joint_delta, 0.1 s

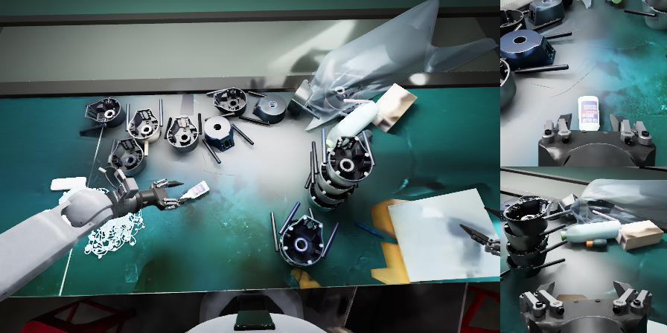R joints -124 39 109 93 40 -25 -77, 295 -573 251, 72 38 -58, 46 -89 0, 90. L joints 137 11 -74 -107 -61 9 23, 444 220 71, 36 -61 -71, -86 -51 -1, 59. Camera 186 4 867, 40 -1 -92, -3 -100 0

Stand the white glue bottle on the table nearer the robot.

L501498501505495501501501
